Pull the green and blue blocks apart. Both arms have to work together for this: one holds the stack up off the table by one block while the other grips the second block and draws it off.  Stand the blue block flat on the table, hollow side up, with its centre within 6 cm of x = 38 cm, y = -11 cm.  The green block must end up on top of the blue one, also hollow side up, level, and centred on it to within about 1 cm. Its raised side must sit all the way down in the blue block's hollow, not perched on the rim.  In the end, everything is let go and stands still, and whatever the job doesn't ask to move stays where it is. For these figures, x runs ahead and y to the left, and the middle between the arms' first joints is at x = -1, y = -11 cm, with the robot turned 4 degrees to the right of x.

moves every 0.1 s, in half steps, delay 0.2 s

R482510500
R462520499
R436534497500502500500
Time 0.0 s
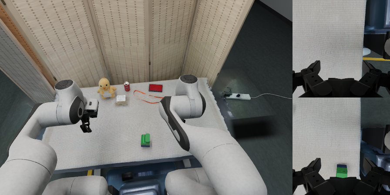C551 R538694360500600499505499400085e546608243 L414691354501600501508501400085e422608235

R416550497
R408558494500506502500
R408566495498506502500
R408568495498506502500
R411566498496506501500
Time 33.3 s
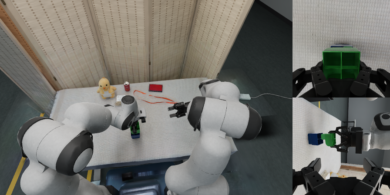C551 R528710383404524488477403497085e556609315 L471740373502600503515502401060e429603292

L497516508494500503490
L499512508
L497508506
L497504504
L496498499
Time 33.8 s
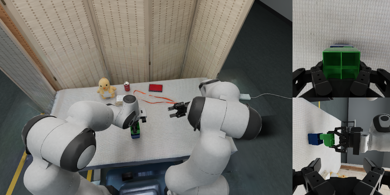C551 R528710383404524488477403497085e556609315 L471742373500600500516500401060e431603294

L496494497
L498494498
L499494496
L499494496
L499494496
L499494496
L501494496
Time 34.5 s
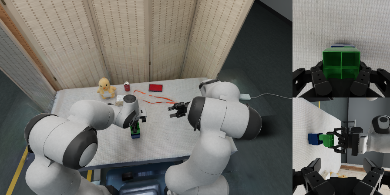C551 R528710383404524488477403497085e556609315 L470743374500600499516499401060e431604295

L501494496
L501494496
L501494496
L499496494
L499500494
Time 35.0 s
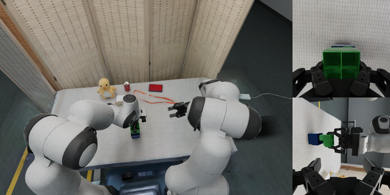C551 R527710383404524488477403497085e556609315 L470742374500600500515500401060e431604295

L499502494
L499502494
L501502496
hold
hold
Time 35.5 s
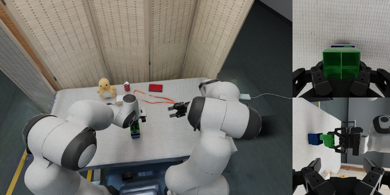C551 R527710383404524488477403497085e556609316 L470742373500600499515499401060e431604295

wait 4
L500510500
L498518500
L498528500
L498536502
L499542506
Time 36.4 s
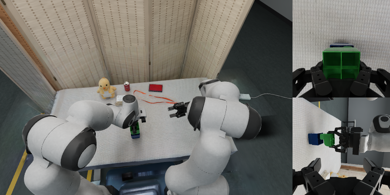C551 R528710383404524488477403497085e556609316 L470743372500600499516499401060e431604295

L501546508
L502542512
L504542513
L506540515
L506542515
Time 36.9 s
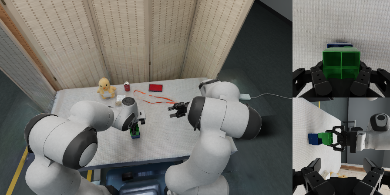C551 R528710383404524488477403497085e556609316 L469746371500600499516499401060e431604296

L506536515
L506538513
L506538513
L506534513
L506530513
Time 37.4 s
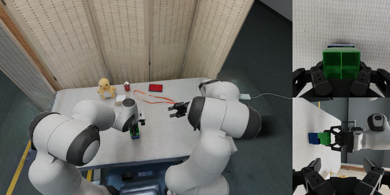C551 R528710383404524488477403497085e556609316 L469749371500600500516499401060e432605298

L506526513
L506524515
L506522513
L506516513
L507512511
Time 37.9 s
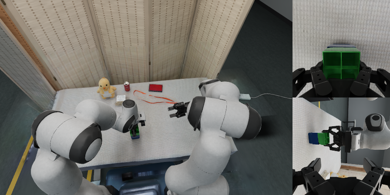C551 R528710383404524488477403497085e556609316 L469751372500600500516500401060e433606300

L505512511
L505512509
L503512506
L503512505
L503512505
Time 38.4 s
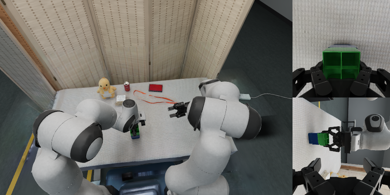C551 R528710383404524488477403497085e556609316 L469751373500600500516500401060e434606300

L502508502
L500502500
L500502500500500500525
L500502500500500500525
L500502500500500500525
L500502500500500500521
L500500500500500500509
hold
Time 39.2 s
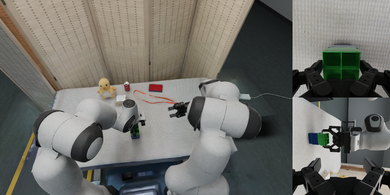C551 R528710383404524488477403497085e556609316 L469752373500600500516500401085e434606300

L502496502
L502496502
L502496502
L500496500
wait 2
L498474498
L498450498
L492414497
L485380492
L467360487
L452352481
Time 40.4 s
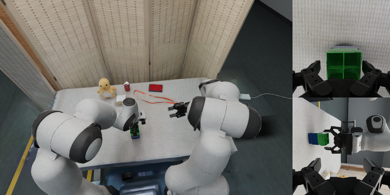C551 R527710383404523488477403497085e556609316 L470746374501600500516500401085e431605296

L436376477
L427406474
L441446474
L455478472
L472496472
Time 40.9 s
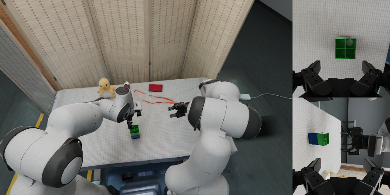C551 R527710383404523488477403497085e556609316 L463725375502600501516500401085e424600283

L481502473
L485500478
L485498480
L486496482
L488494486
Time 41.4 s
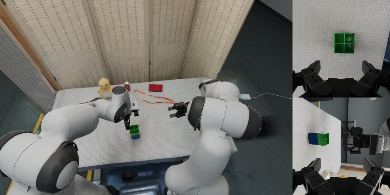C551 R527710383404523488477403497085e556609316 L461725373502600500516500401085e422600280

L491492491
L497494495
hold
hold
L502502502
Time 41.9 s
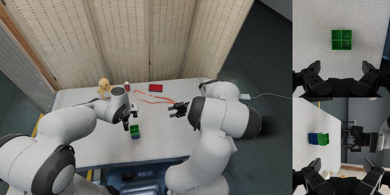C551 R528710383404523488477403497085e556609316 L459724371501600500515500401085e421600278

L501504504
L501504504
L501504504
L501504504
L501504504
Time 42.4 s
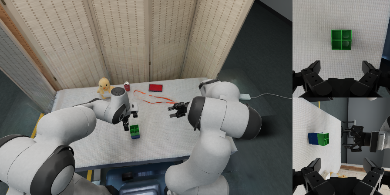C551 R528710383404523488477403497085e556609316 L459724371501600500515500401085e420600277

L501504504
L501504504
L501504504
L501504504
L501504504
L501504504
L501502504
L501500504
L501498506
L501498506
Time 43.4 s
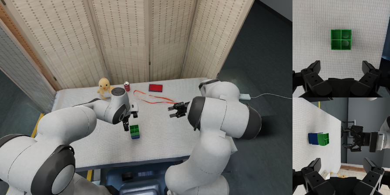C551 R528710383404523488477403497085e556609316 L459724371500600500516500401085e421600278

L501498504
hold
hold
hold
hold
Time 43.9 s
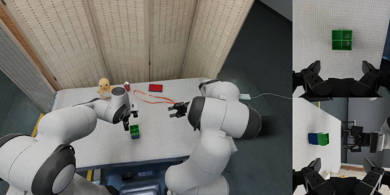C551 R528710383404523488477403497085e556609316 L459724371500600500516500401085e421600278

hold
hold
hold
hold
hold
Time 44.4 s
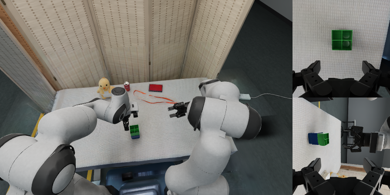C551 R528710383404523488477403497085e556609316 L459724371500600500516500401085e421600278

hold
hold
hold
hold
hold
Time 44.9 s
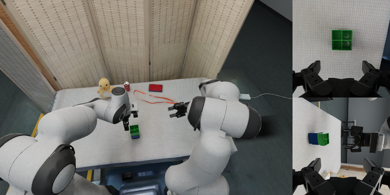C551 R528710383404523488477403497085e556609316 L459724371500600500516500401085e421600278

done
